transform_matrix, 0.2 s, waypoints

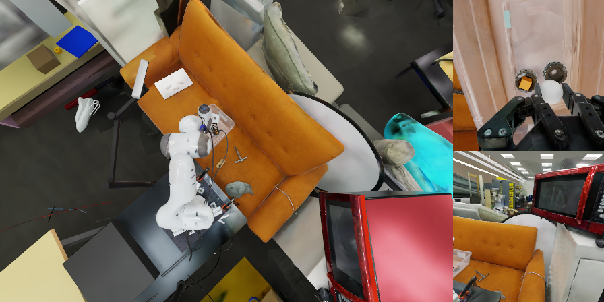R 427 406 157, -2 -1 -100, 1 100 -1, 34. Camera 242 -9 1575, 11 12 -99, 75 -67 0
matrix: -1.000 0.014 -0.020 0.427 0.014 1.000 -0.008 0.406 0.020 -0.008 -1.000 0.157; gripper: 0.034

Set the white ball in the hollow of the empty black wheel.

matrix: -1.000 -0.003 0.002 0.438 -0.003 1.000 -0.013 0.437 -0.002 -0.013 -1.000 0.109; gripper: 0.000
